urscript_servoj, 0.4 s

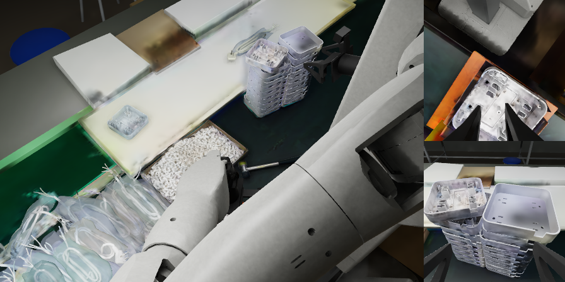R joints 45 -3 -3 133 -4 -19 1, 361 -241 240, 94 1 -35, 1 -100 0, 89. L joints 28 66 -80 -116 -31 -3 61, 241 221 55, -23 -15 -96, -57 82 1, 26. Camera -11 562 980, 41 -40 -82, -70 -71 0
servoj([0.7793, -0.0498, -0.0532, 2.3281, -0.0682, -0.3358, 0.0228]) # right
rq_move(3) # right
servoj([0.4802, 1.1521, -1.3983, -2.0241, -0.5415, -0.0458, 1.0593]) # left
rq_move(183) # left

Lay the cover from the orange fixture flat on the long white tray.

servoj([0.7773, -0.0484, -0.0480, 2.3300, -0.0645, -0.3395, 0.0197]) # right
servoj([0.3708, 1.2461, -1.3484, -2.0695, -0.3196, 0.2518, 0.8637]) # left
rq_move(182) # left
